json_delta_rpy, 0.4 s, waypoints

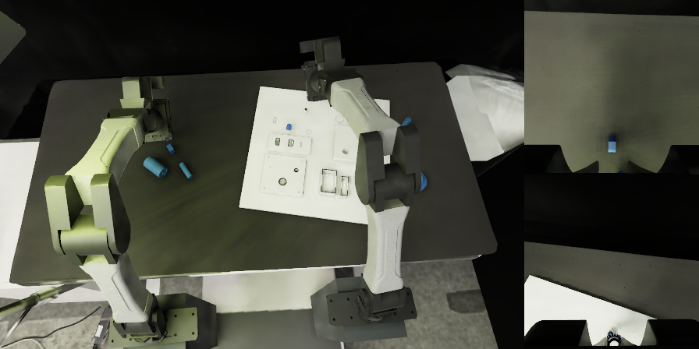R 560 -194 57, 66 6 -75, 9 -100 1, 13. L 472 227 52, 56 -1 -83, 0 -100 0, 32. Camera -20 -8 877, 40 -2 -92, -9 -100 -1

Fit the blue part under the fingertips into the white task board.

{"right": {"position": {"x": 2.6, "y": 2.5, "z": 1.0}, "rotation": {"roll": 0.0, "pitch": -0.5, "yaw": 0.5}, "grip": 0.00}, "left": {"position": {"x": 0.8, "y": 0.4, "z": 0.3}, "rotation": {"roll": 0.1, "pitch": -0.2, "yaw": 0.0}, "grip": 0.42}}
